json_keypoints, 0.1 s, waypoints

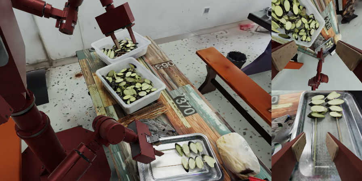R 433 -344 49, 67 -17 -72, -24 -97 0, 37. L 447 27 310, 24 -44 -87, 69 -55 47, 73. Camera 207 -660 751, 27 65 -71, 92 -39 -1
{"right": {"points": [352.7, -323.4, 136.1, 439.9, -316.3, 49.2, 426.1, -371.4, 49.4]}, "left": {"points": [417.8, 79.4, 413.8, 479.2, 1.5, 331.8, 415.2, 52.9, 287.9]}}

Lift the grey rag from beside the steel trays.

{"right": {"points": [349.5, -324.6, 201.5, 437.0, -314.6, 114.5, 422.5, -373.9, 114.5]}, "left": {"points": [418.4, 79.2, 412.1, 479.5, 1.1, 329.8, 414.8, 53.3, 285.9]}}
